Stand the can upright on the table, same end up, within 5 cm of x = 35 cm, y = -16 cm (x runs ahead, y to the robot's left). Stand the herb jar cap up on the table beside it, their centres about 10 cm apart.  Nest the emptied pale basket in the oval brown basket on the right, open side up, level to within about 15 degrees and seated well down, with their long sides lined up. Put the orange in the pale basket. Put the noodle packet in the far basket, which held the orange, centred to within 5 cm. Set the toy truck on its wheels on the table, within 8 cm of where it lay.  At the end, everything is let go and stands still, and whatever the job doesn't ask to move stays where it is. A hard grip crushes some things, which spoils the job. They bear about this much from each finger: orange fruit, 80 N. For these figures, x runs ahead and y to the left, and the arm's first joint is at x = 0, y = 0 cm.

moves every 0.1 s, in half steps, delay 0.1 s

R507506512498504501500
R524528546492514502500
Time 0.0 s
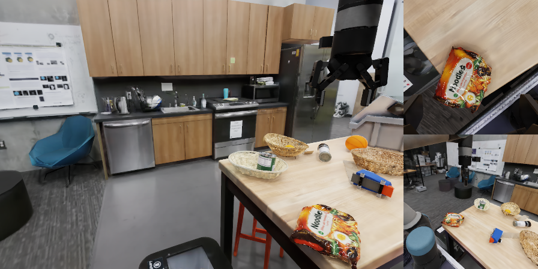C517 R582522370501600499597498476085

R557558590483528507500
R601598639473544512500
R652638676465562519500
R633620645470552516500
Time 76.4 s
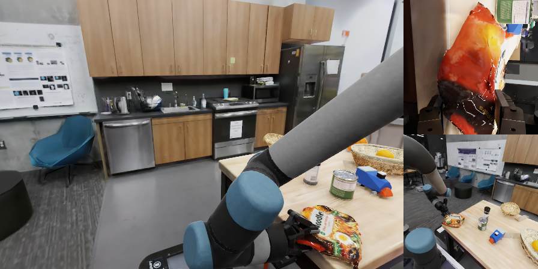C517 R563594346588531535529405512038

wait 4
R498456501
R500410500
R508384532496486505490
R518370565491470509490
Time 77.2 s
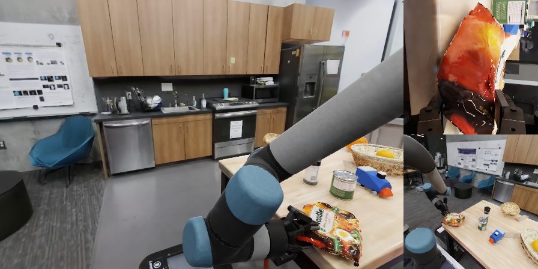C517 R562590346588531535528405512038

R528370596487456514490
R534372616483446516490
R539372624482442517490
R531402597486454512490
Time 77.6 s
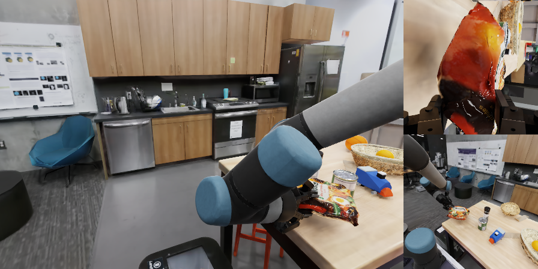C517 R565575356580538547531408522038

R532402599486454512490
R533400600486452512490
R536392612484446513490
R539382622482442514490
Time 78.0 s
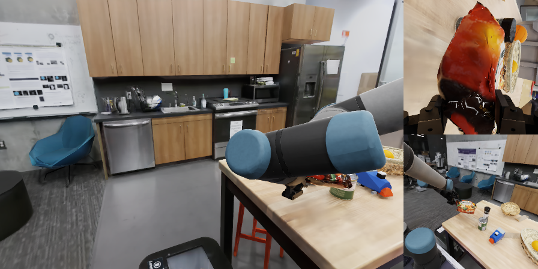C517 R568563369566546559531412535038

R533404596488452511490
R535396604486448512490
R536390612484444513490
R536384619485440515490
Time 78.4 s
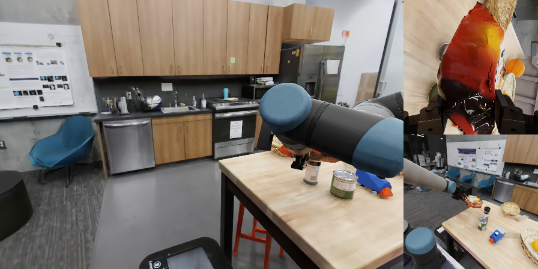C517 R572552382551554567528416547038

R529408593488452511490
R518432565495466507490
R511456537497480504490
R505476518501490502490
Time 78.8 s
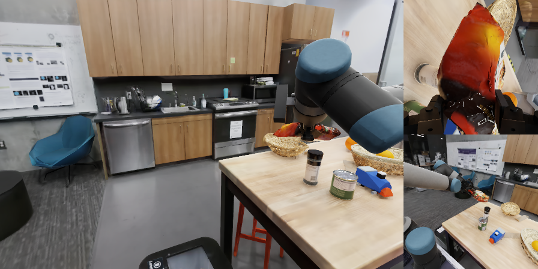C517 R575541393534561572522421557038

R502488508
R500494504
R501496502
hold
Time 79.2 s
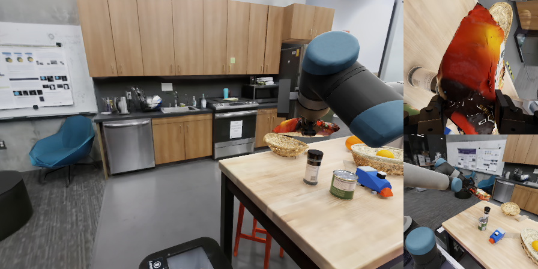C517 R576539395531561573520421557038

hold
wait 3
R497506515498500501490
R494516562494498501490
R493534633488494504490
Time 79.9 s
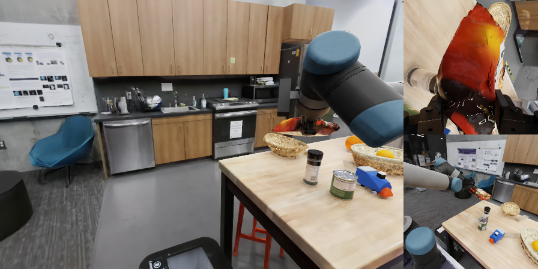C517 R576539395531561573521421557038

R504556713485488506490
R526580785486482507490
R529570743489484506490
R561590773492482506490
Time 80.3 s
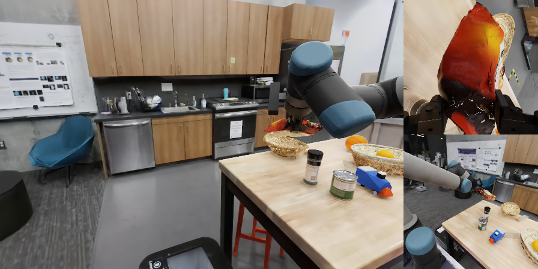C517 R576544417527565571520424562038

R555570702496486505490
R586588728498484505490
R613602735500482504490
R597584688501484502490
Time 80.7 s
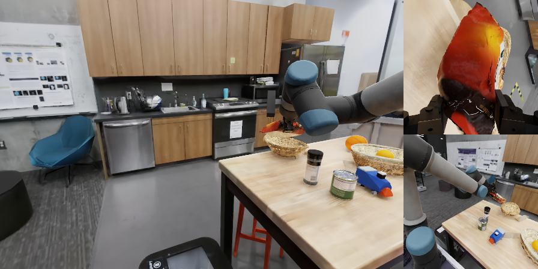C517 R583553445521568571518426565038

R607588677503484501490
R592572635503488501490
R567554593503492501490
R544536558
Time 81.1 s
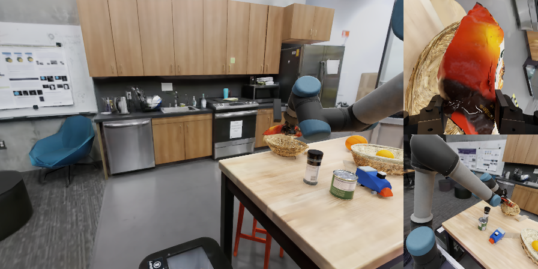C517 R595563467516567572514426566038

R526520532
R513512516
R506506508
R503504505
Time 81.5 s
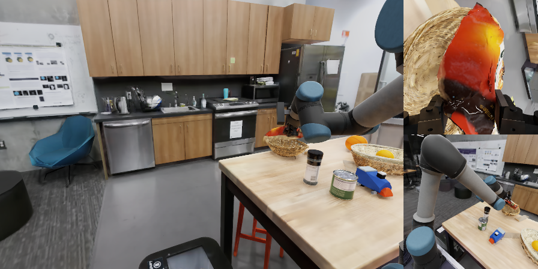C517 R599566472515567573514425565038

hold
hold
hold
hold
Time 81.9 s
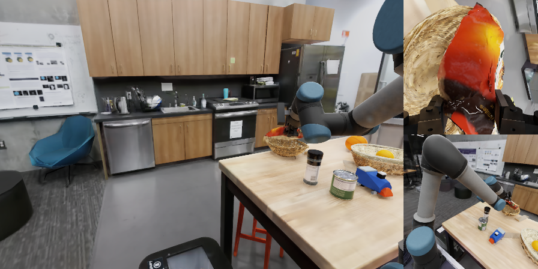C517 R599567473514567573514426565038

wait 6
R498510496
R498522496
R498528496500498500490
R499526498499498498518
R499520498499498498518
R500516500497498499518
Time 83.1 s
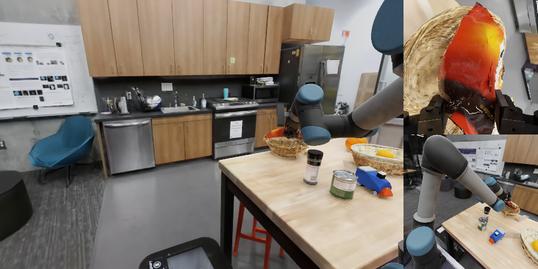C517 R599569472514566573513425565038

R500512500498500501518
R500510500498500501517
R500510500
R502510499
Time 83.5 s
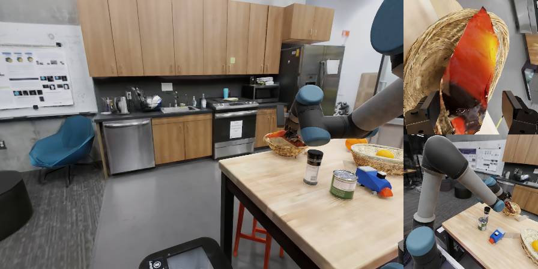C517 R599569472514567573513425565056

R502508499
R502504499
hold
hold
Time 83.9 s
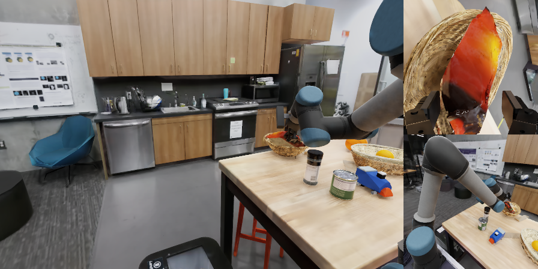C517 R599571472514567573513426566056

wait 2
R497476481
R492456459
R489434440
R484420427
R483398430502500499529
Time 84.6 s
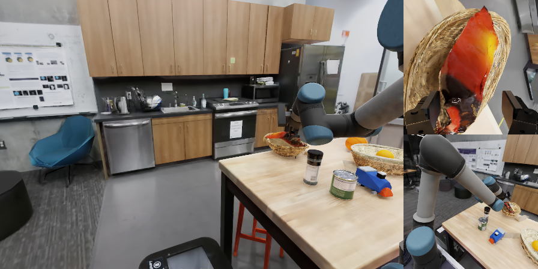C517 R598567468514567573513426566056

R485380438502500499529
R484364445502500499529
R487354450502498499529
R487348455502498499519
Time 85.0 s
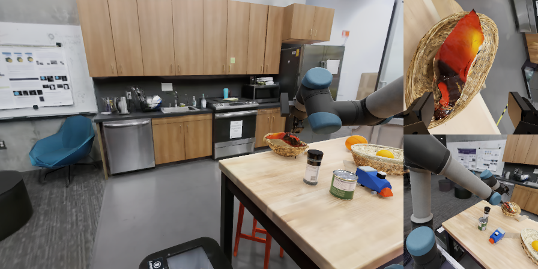C517 R597554461514567573513426566074

R488346456
R489380467
R492414477
R493446486
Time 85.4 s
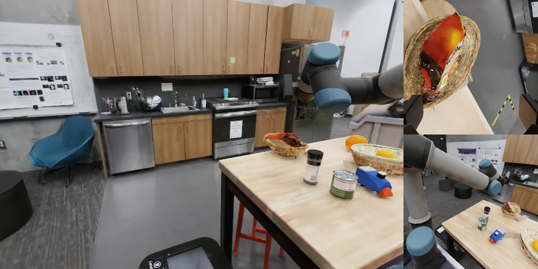C517 R596538456514567573513426566085

R494468492
R495480496
R495486498
R496488497
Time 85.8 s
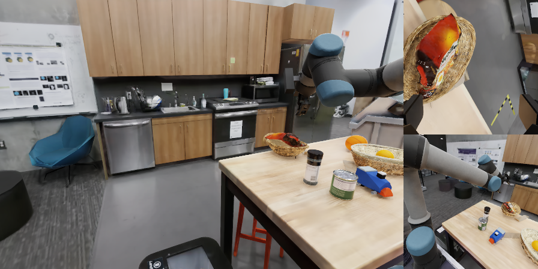C517 R596534455514567573513426566085

R497492499
R497496499
hold
hold
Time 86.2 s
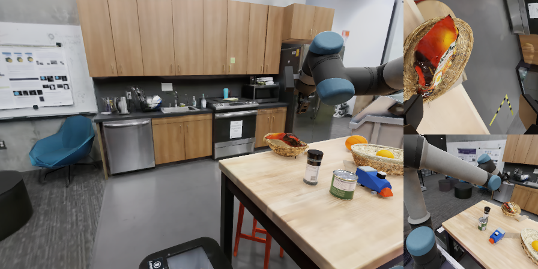C517 R595533455514567573513425565085

hold
hold
hold
hold
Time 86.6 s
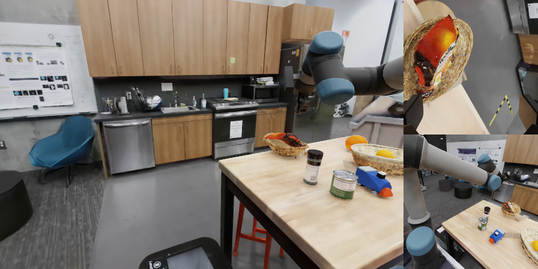C517 R595533455514567573512425565085

hold
hold
hold
hold
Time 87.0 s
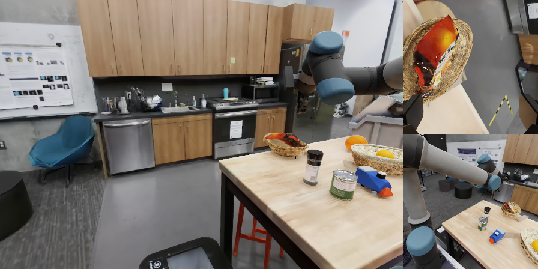C517 R595532455514566573512425565085

hold
hold
hold
hold
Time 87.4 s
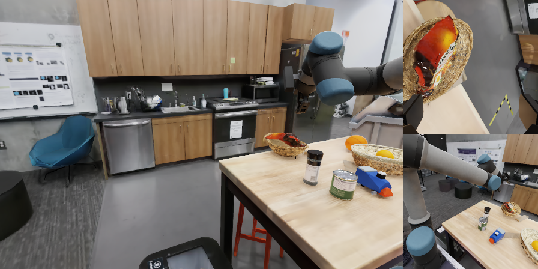C517 R595533455514567573512425565085

hold
hold
hold
hold
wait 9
done
